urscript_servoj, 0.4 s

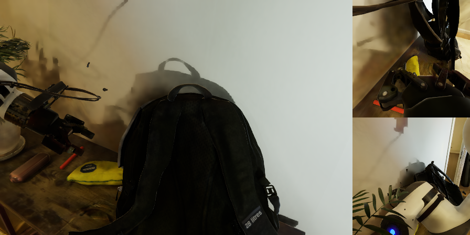R joints 26 58 3 -87 -71 114 -40, 651 135 143, 35 -76 -55, -89 -45 4, 88. Camera 261 -336 546, 79 38 -48, 45 -89 3
servoj([0.4454, 1.0105, 0.0587, -1.5212, -1.2377, 1.9859, -0.6942])
rq_move(0)

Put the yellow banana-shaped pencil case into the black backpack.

servoj([0.4886, 1.0913, 0.0807, -1.4306, -1.1989, 1.9523, -0.6503])
